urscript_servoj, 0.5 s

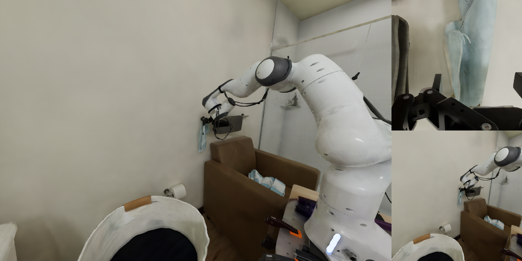R joints -30 38 15 -91 64 188 -67, 771 -354 250, 76 -30 -59, 36 93 -1, 88. Camera 111 537 446, 65 -73 -22, -74 -67 1
servoj([-0.5183, 0.6572, 0.2568, -1.5899, 1.1112, 3.2824, -1.1781])
rq_move(0)

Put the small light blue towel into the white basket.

servoj([-0.3708, 0.8560, 0.0477, -1.3379, 0.9516, 3.1822, -0.9316])
